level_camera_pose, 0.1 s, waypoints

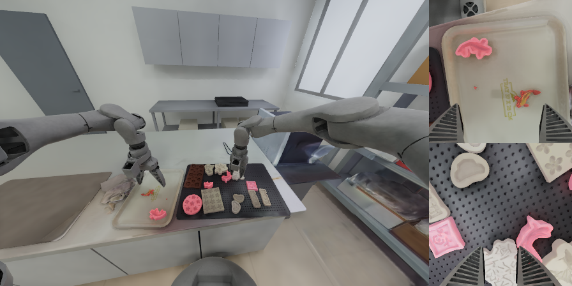R 156 581 544, 5 99 12, -92 0 39, 49. L -315 528 419, 0 100 0, -100 0 10, 119. Base. Camera 644, 1 54 84, 100 -3 0
R539645386505599512408500539049 L421632355500600500400500510119 B500500500

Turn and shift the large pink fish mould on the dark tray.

R530646390510598517414500552048 L421632355500600500400500509119
